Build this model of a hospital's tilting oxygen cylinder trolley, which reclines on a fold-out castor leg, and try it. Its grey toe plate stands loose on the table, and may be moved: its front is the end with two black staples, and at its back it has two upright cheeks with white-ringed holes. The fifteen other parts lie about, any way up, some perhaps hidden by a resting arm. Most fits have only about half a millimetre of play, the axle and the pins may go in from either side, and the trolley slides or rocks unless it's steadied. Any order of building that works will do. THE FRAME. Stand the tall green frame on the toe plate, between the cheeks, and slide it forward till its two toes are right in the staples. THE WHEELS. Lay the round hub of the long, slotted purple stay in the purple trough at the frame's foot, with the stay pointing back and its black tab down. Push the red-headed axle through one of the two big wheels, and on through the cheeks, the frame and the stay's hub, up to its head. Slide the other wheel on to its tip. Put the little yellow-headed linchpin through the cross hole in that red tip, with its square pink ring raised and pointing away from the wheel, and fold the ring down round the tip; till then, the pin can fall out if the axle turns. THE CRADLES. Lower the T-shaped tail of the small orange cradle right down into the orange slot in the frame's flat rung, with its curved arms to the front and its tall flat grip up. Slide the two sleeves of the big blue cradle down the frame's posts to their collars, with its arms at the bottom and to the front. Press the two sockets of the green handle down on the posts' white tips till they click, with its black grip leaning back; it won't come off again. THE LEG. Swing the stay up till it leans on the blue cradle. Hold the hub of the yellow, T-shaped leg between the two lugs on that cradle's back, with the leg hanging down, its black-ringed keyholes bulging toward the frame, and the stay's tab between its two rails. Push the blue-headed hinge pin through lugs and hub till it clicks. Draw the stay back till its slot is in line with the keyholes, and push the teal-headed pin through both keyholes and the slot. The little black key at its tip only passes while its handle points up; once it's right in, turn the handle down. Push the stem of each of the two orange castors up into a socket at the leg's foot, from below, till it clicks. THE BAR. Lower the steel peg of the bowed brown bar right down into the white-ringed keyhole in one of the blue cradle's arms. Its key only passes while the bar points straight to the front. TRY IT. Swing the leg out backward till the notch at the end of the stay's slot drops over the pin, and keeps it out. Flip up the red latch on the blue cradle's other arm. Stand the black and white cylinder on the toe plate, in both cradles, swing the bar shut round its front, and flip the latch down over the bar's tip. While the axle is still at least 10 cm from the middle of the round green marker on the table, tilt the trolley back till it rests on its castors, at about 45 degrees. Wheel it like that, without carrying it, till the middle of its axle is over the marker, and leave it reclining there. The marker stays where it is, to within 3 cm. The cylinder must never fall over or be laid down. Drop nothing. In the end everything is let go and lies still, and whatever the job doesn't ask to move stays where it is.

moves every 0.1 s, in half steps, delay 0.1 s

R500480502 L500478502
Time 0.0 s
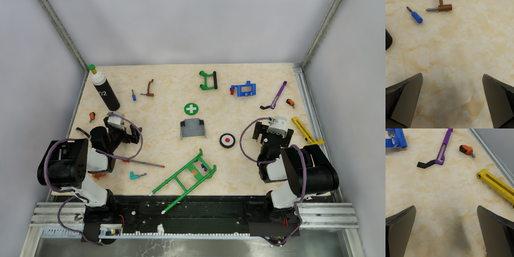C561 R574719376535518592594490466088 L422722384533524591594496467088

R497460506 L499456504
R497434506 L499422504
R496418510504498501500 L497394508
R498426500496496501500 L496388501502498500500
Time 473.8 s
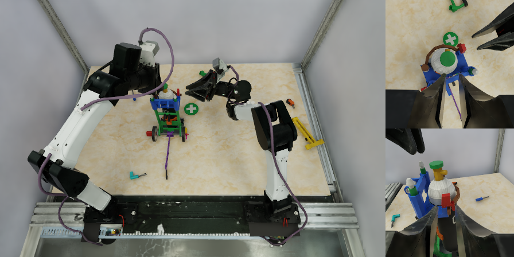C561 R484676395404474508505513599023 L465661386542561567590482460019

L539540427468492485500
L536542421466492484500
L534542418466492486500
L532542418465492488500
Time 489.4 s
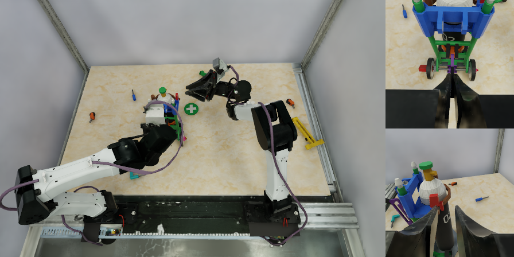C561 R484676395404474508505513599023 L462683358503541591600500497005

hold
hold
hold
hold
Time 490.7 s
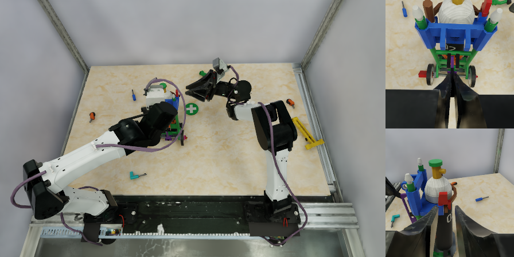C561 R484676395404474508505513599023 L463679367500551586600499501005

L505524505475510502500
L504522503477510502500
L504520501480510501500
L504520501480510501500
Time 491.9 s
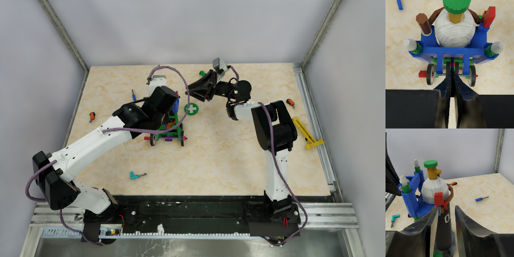C561 R484676395404474508505513599023 L463680372500562578600500500005

L504516490490508500500
L504516490492506501500
L504514490494506501500
L503512494494504501500
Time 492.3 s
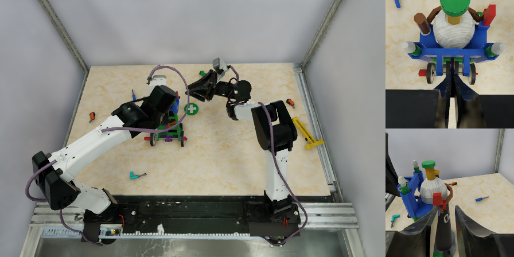C561 R484676395404474508505513599023 L463681371502564577600500497005

L501510494
L501508496
L500508498
L500508500
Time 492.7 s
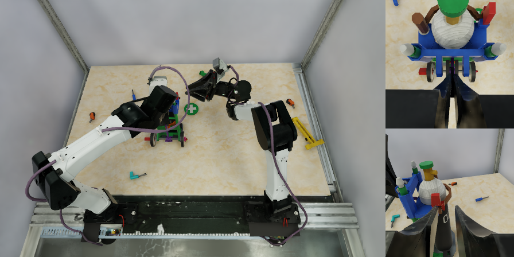C561 R484676395404474508505513599023 L463681371503565576600500496005

L500506500
L500506500
L500506502
L500506502
L500506502
L500506502
L500506502
L500504502
L500504502
L500504502
L500502500500500500490
L500500500
L500500500500500500530
L500500500500500500530
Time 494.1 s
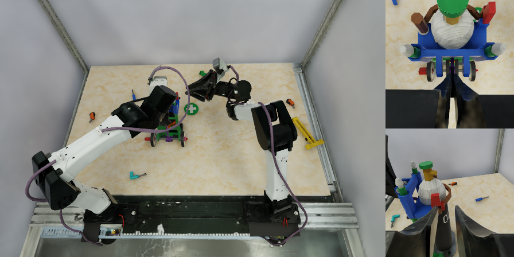C561 R484676395404474508505513599023 L464681371503566575600500496008

L500500500500500500526
L498500498500500502523
L499500496500500502523
L498500498500500502523
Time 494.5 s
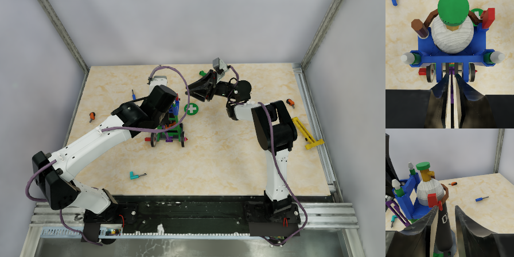C561 R484676395404474508505513599023 L464681371503565576600499496010

L501488496500500502523
L501476494500500502523
L501464492500500502523
L499454492500500500523
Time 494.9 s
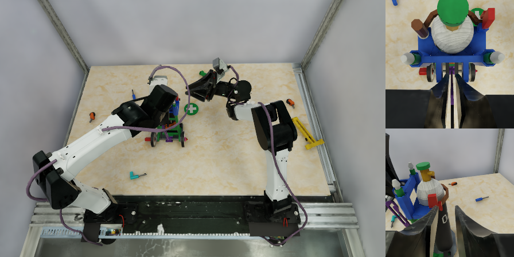C561 R484676395404474508505513599023 L464680371503566575600500496010

L499458492502500500523
L497470491502500500523
L499484492500500500523
L497490493500500500523
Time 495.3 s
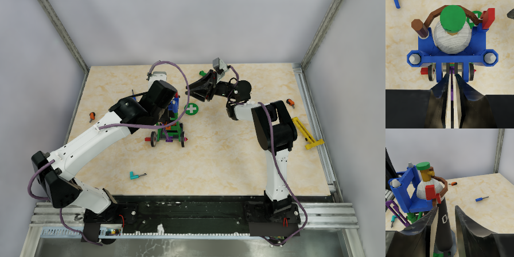C561 R484676395404474508505513599023 L464676371503566575600500496010

L497490493500500500523
L499490492500500500523
L499490492500500500523
L499490494502500500523
L499494496502500500523
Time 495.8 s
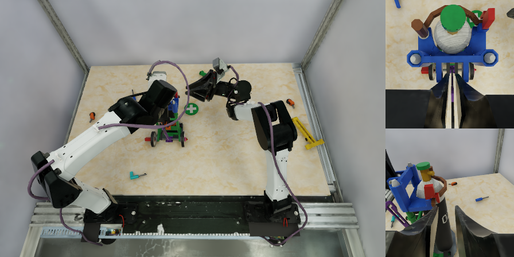C561 R484676395404474508505513599023 L464676371503566575600500496010

L498496498502500500523
L498496498500500500523
L498496498500500500523
L498496498500500500523
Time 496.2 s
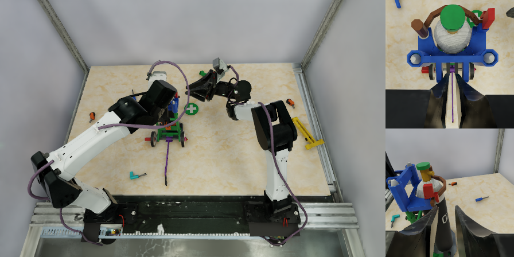C561 R484676395404474508505513599023 L464676370503566575600500496010

L498496500502500500523
L498496500502500500523
L498496500502500500523
L498496500502500500523
L498498500500500500523
L498498500500500500523
L500498490500500500523
L499500480500500500523
L498502463498500500523
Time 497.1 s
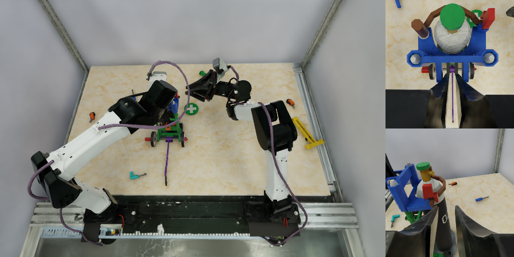C561 R484676395404474508505513599023 L464676370502566575600501496010

L496504449496500499523
L488518427488502500508
L478534411478502500508
L468550401469500503508
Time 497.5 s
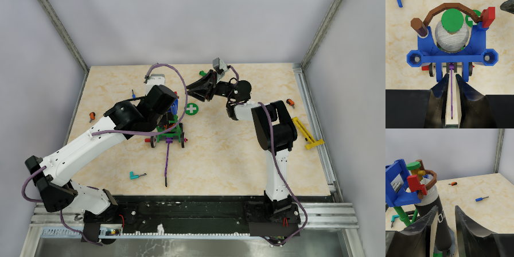C561 R484676395404474508505513599023 L463672363504564577600498496010

L457558395463500506508
L456566399458500509508
L450572396456498511508
L447578392451498512508
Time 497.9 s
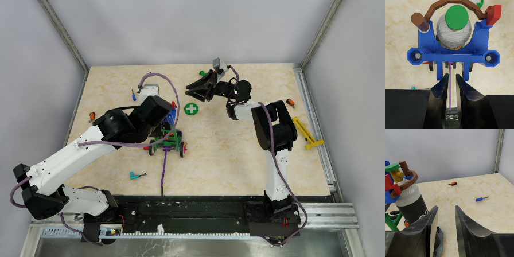C561 R484676395404474508505513599023 L460672352507570572600495495011

L442584385449498516507
L450598388445498515507
L455612391442496519507
L461614404442496521507
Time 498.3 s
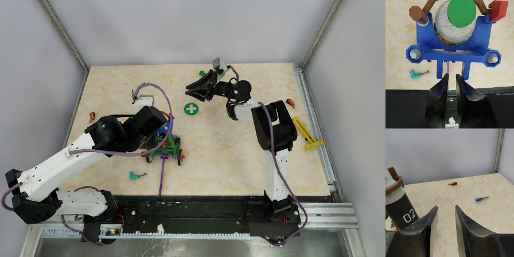C561 R484676395404474508505513599023 L457677342509577563600493495014

L486616425447498515500
L509614445454498511500
L522622455454498509500
L533626463456498507500
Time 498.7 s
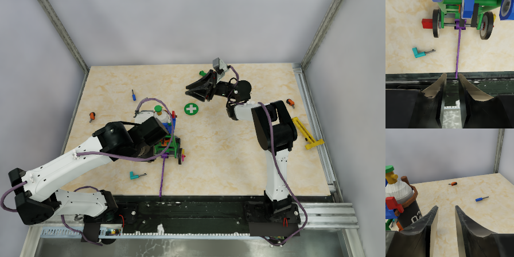C561 R484676395404474508505513599023 L454692332502589545600499497018

L538624466457498503500
L538618468459498501500
L534610467464498500500
L524604465465498500500
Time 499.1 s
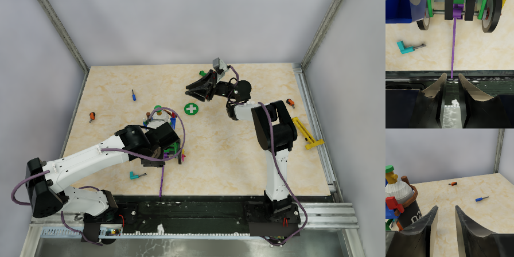C561 R484676395404474508505513599023 L461703332503592538600497498018

L508612451458500507500
L498618437451502512500
L488612427446504517500
L479614419444506521500
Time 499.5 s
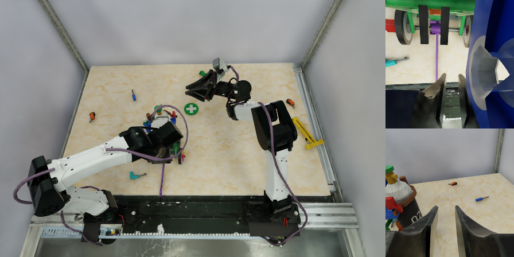C561 R484676395404474508505513599023 L466705337509589544599489500018

L468610410441508523500
L463608407441510525500
L459606404441510527500
L457606404439510526500
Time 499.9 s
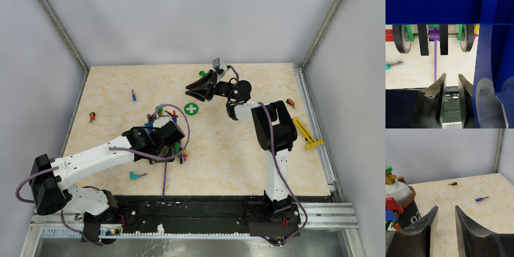C561 R484676395404474508505513599023 L468705338511588545599487501018

L455606403439510526500
L455606403439510526500
L458606402439510526500
L456606401439510526500
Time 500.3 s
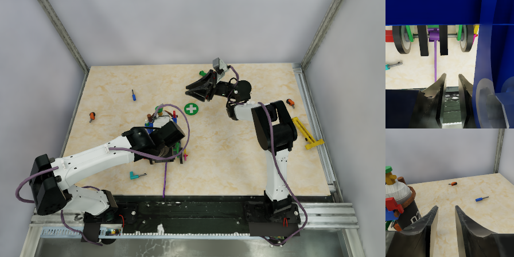C561 R484676395404474508505513599023 L468705338511588546599487501018

L456606401439510528500
L456606401439510528500
L456606401439510528500
L456606401439510528500
L455606403439510528500
L500500500500500500500
hold
L498506498
L497510493495502503500
L497510493495502503500
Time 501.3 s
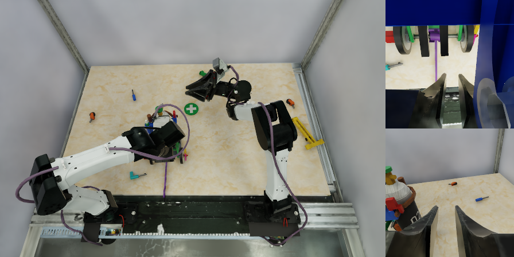C561 R484676395404474508505513599023 L468705338511588546599487501018

L497506491497502504500
L498504489501500504500
L496500487506500503500
L496498485508500503500
L494498485508500503500
L492504485507500505500
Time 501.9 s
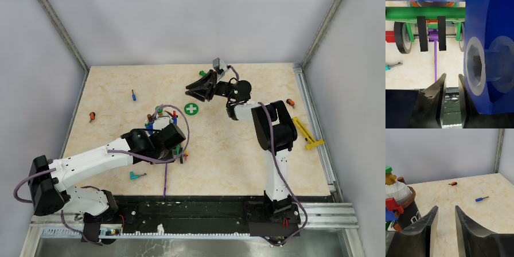C561 R484676395404474508505513599023 L469703337511586551599486501018

L492508485505500505500
L490510484505500505500
L489510482507500505500
L485512481511498508500
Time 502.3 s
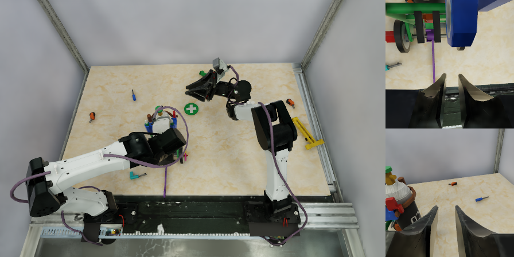C561 R484676395404474508505513599023 L470701336513583554599485499018

L484508477515496509500
L480504472519494509500
L476500472512494510500
L472498471506492511500
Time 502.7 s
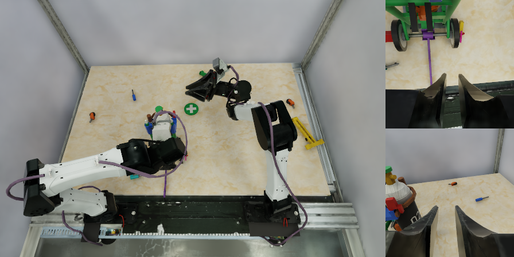C561 R484676395404474508505513599023 L472697332516577561598483495018

L468498474500492512500
L474492471500492512500
L481492481498494510500
L482500489498494510500
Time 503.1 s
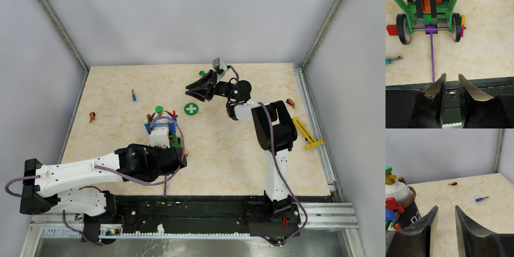C561 R484676395404474508505513599023 L470694327515576563599484496018

L480512499498494510500
L480516499498494510500
L484514501498496510500
L484514501498496510500
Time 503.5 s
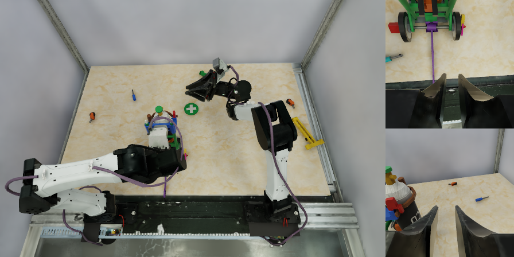C561 R484676395404474508505513599023 L470693327514576564599485497018

L486514500498498510500
L492514501499498508500
L496512499499498506500
L498510500
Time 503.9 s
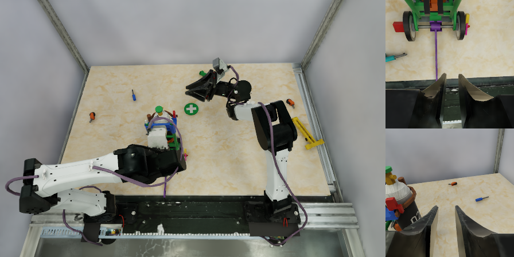C561 R484676395404474508505513599023 L468694327511577563599488498018

L498506500
hold
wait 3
L496520485493500503506
L495540471489500506506
